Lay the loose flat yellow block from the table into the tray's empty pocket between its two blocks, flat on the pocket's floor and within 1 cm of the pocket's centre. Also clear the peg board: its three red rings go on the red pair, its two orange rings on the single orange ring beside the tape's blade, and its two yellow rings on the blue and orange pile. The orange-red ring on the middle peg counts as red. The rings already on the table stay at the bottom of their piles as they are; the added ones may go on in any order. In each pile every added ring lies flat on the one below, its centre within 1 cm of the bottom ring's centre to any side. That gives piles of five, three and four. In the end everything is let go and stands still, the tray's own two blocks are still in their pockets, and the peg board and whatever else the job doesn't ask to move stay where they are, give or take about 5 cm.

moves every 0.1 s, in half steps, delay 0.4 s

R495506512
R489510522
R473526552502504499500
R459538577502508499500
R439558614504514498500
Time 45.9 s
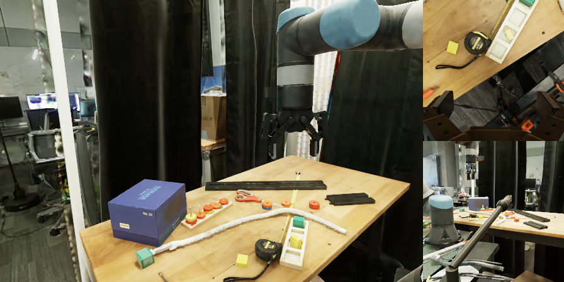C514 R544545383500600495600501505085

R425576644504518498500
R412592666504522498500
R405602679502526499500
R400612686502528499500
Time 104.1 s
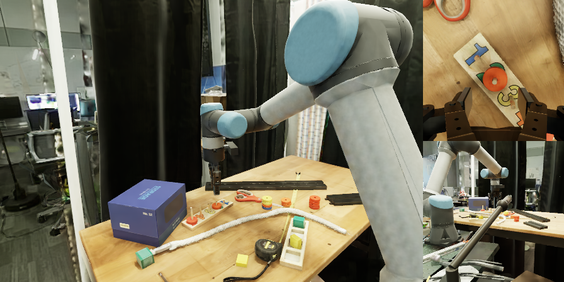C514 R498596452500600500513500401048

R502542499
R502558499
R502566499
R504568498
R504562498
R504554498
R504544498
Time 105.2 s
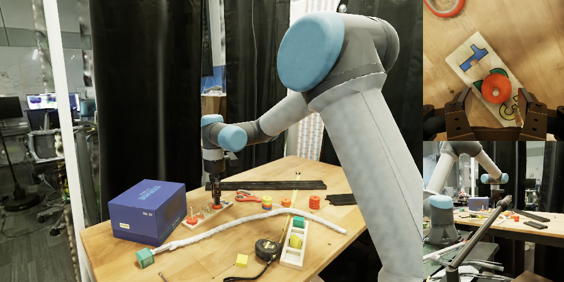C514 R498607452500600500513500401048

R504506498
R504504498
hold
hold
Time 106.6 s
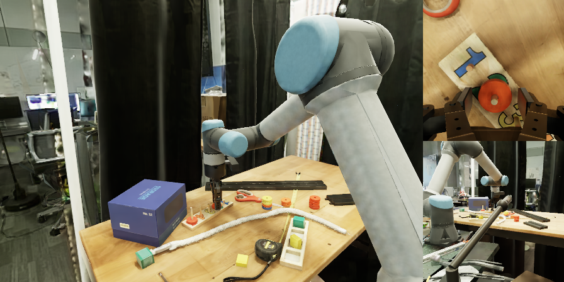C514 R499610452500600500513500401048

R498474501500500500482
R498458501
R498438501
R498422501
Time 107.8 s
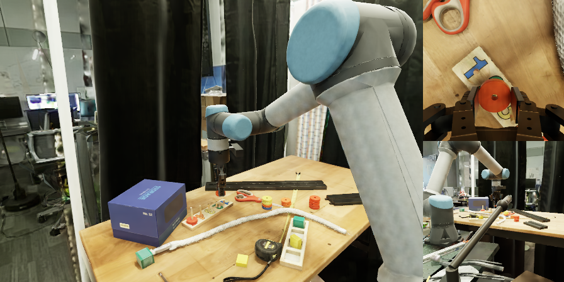C514 R507596453500600500513500401033

R696506510
R674506507
R633504506
R598502504
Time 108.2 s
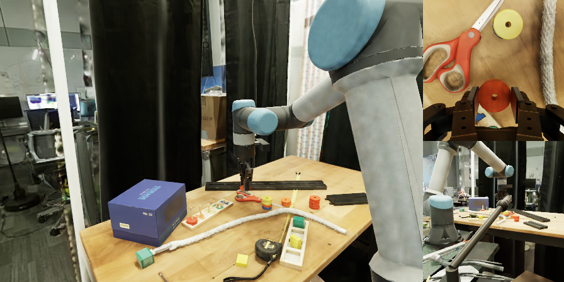C514 R535595455500600499513499401033

R566502502
R541500501
R524500499
R513498500
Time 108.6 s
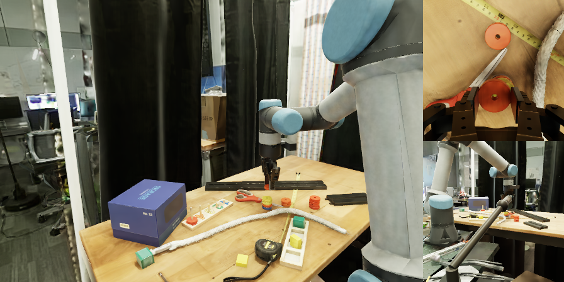C514 R552596456500600499513499401033

R508498498
R504498498
hold
hold
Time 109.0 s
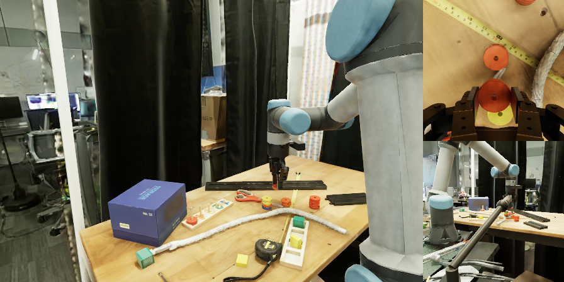C514 R556596456500600499513499401033

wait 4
R510502502
R517504503
R532514502
R545524504
R544536502
R539546502
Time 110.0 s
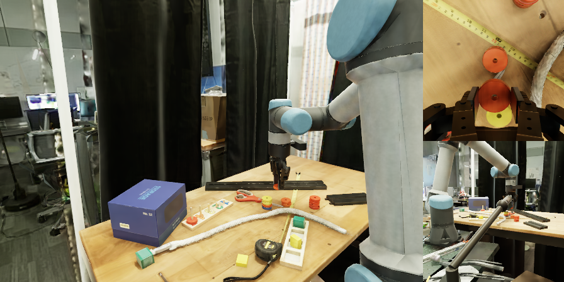C514 R558596456500600500513500401033

R528552502
R519554502
R512550501
R506544499
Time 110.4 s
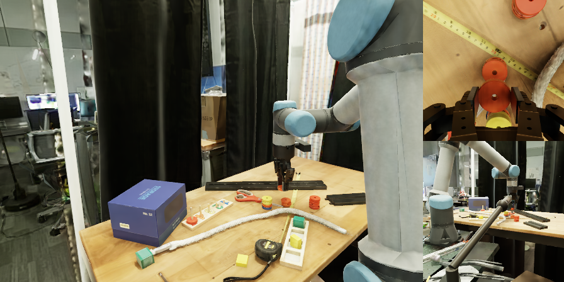C514 R563599456500600500513500401033

R502536499
R502528499
R500520500
R500514500
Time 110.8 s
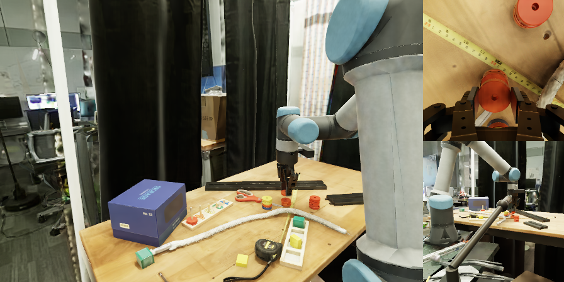C514 R564604457500600500513500401033

R500512500500500500515
R499510498500500500515
R499508498498500501515
R499506498498500501515
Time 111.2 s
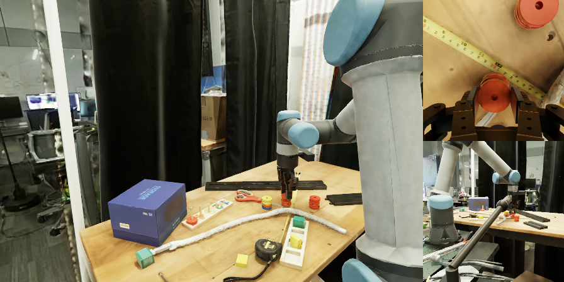C514 R565606457500600501513501401033

R499504498498500501509
hold
hold
hold
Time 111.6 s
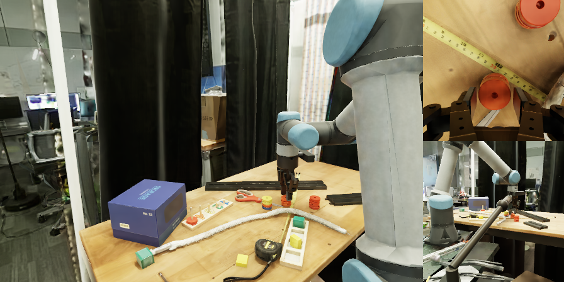C514 R565607456500600501513501401048

hold
hold
R501490502
R501480502
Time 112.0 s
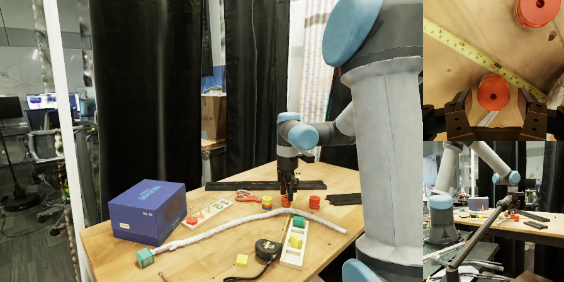C514 R564608456500600499513500401048

R490458498
R479436497
R438428484502502499500
R400426472
R357442458502506499500
R325456448502508499500
R304470441502510499500
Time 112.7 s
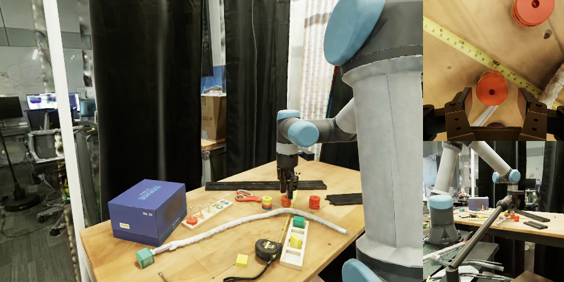C514 R562602455500600499512499401048

R293480437502510499500
R287488434502512499500
R284494433502512499500
R283496431502512499500
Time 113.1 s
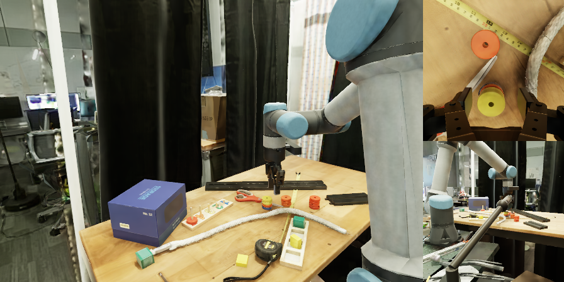C514 R543597450500600499509499400048

R281498432502512499500
R286498432500512500500
R291498434500510500500
R313498441500510500500
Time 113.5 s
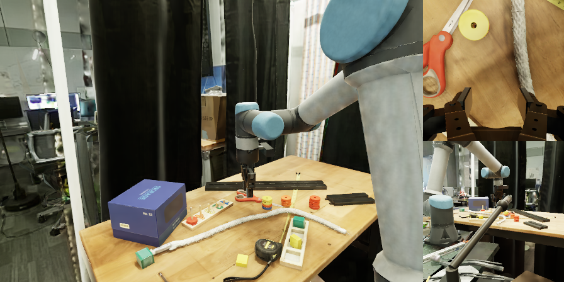C514 R520596443500600500505500400048

R333498446501508502500
R368498457503506501500
R400500466
R433500478
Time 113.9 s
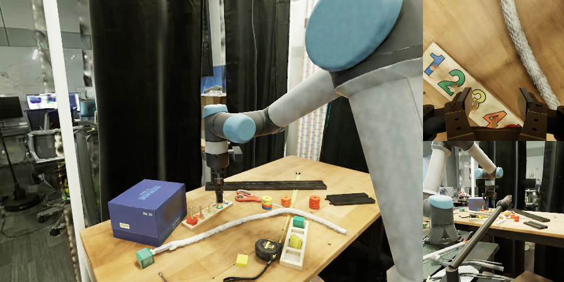C514 R495596435500600500500500400048

R460500487
R478500493
R487498497
R493498499
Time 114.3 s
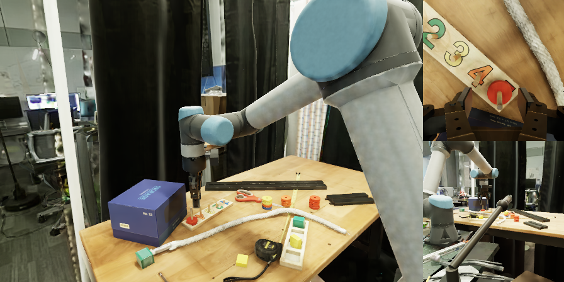C514 R480596430500600500497500400048

R496498500
hold
hold
hold
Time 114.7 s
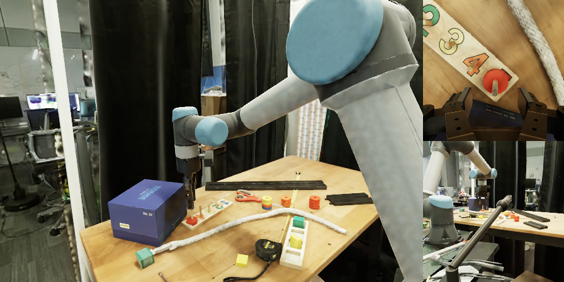C514 R478596430500600500497500400048

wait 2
R502512499
R502522499
R502542499
R502558499
R502566499
R502568499
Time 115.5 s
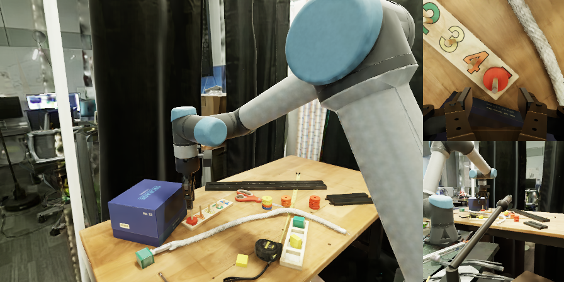C514 R477596430500600501497501400048

R502562499
R503556496
R503544496
R503534496
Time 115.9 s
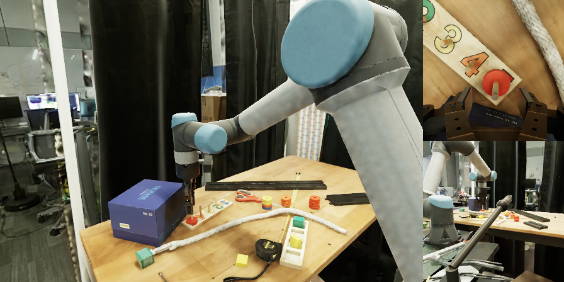C514 R477602430500600501497501400048

R503522496
R502514499
R502510499
R502508499
